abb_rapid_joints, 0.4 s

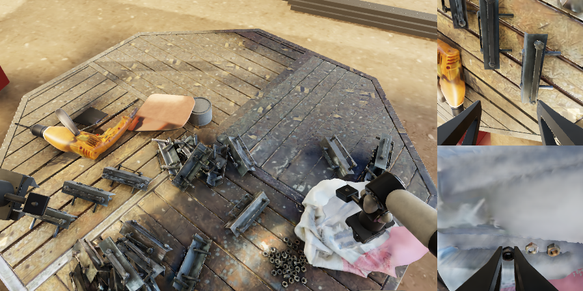R joints -40 65 -50 -90 42 63 -26, 386 -405 36, 0 0 -100, 42 -91 0, 11. L joints -79 69 -96 -71 -2 -25 -25, 445 420 172, 43 -15 -89, -85 28 -45, 53. Camera 6 -22 879, 64 -2 -77, -3 -100 0
T_ROB_R: MoveAbsJ [-40.0,64.7,-50.3,-89.6,42.3,62.6,-25.6], vmax, fine, tool0;
T_ROB_R: g_MoveTo 11.0;
T_ROB_L: MoveAbsJ [-79.0,68.5,-96.3,-70.7,-2.4,-25.3,-25.2], vmax, fine, tool0;
T_ROB_L: g_MoveTo 53.2;

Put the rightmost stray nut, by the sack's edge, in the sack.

T_ROB_R: MoveAbsJ [-39.7,63.8,-49.9,-88.7,42.7,63.1,-24.9], vmax, fine, tool0;
T_ROB_R: g_MoveTo 0.0;
T_ROB_L: g_MoveTo 53.7;
